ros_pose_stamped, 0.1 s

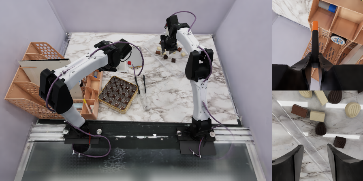R 528 -177 75, 42 10 -90, 11 -99 -6, 46. L 306 216 200, 45 37 -81, -88 3 -47, 13. Camera -189 15 839, 48 1 -88, 2 -100 0
right_pose: {position: {x: 0.5278, y: -0.1766, z: 0.0754}, orientation: {x: -0.975, y: -0.047, z: -0.215, w: 0.042}}
right_gripper: {position: 0.0460}
left_pose: {position: {x: 0.3064, y: 0.2164, z: 0.2003}, orientation: {x: -0.696, y: 0.650, z: -0.042, w: 0.302}}
left_gripper: {position: 0.0134}

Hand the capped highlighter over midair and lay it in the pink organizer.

right_pose: {position: {x: 0.5503, y: -0.1811, z: 0.0747}, orientation: {x: -0.965, y: -0.066, z: -0.253, w: 0.026}}
right_gripper: {position: 0.0455}
left_pose: {position: {x: 0.3246, y: 0.2727, z: 0.1923}, orientation: {x: -0.737, y: 0.625, z: 0.022, w: 0.255}}
left_gripper: {position: 0.0000}
